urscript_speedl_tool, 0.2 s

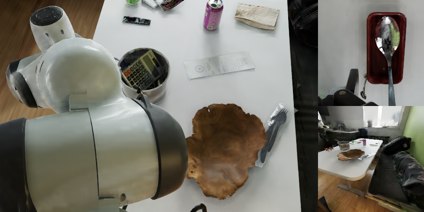R -234 837 500, 0 100 1, -95 -1 31, 88. Camera 959, 0 87 49, 100 -1 0

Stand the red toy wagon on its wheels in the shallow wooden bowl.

speedl(in_tool([-0.010, -0.009, 0.035, 0.00, 0.00, 0.00]), a=5)
rq_move(0)
